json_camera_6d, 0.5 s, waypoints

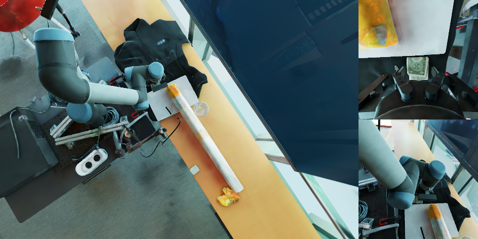R -162 -239 1273, -17 3 98, -90 40 -17, 76. Camera 1302, 0 -9 -100
{"arm": {"position": [-0.162, -0.239, 1.273], "rotation": [0.403, 0.914, 0.041, -0.899, 0.404, -0.169], "gripper": 0.076}}

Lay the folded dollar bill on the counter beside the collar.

{"arm": {"position": [-0.165, -0.239, 1.292], "rotation": [0.400, 0.916, 0.032, -0.900, 0.399, -0.176], "gripper": 0.076}}
